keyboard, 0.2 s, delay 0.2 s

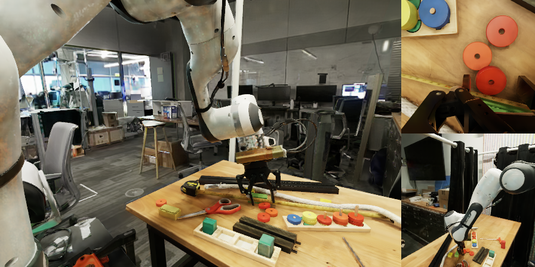R 192 363 647, 16 96 -25, -97 19 12, 55. Camera 387, 0 20 98, 100 2 0

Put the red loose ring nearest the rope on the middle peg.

-
